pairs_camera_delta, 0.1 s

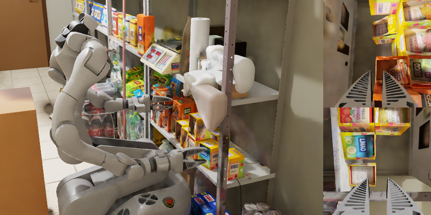R 188 215 1711, 92 -13 36, 1 -94 -35, 49. L 49 -26 2155, 99 -3 10, 0 94 34, 29. Camera 915, 0 -94 -34

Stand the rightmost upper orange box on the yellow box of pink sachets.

R: rotation rx=+0.0 ry=+0.1 rz=+0.0 grip=+2 | L: position x=+21 y=-1 z=+2 rotation rx=+0.1 ry=-0.2 rz=-0.7 grip=+1
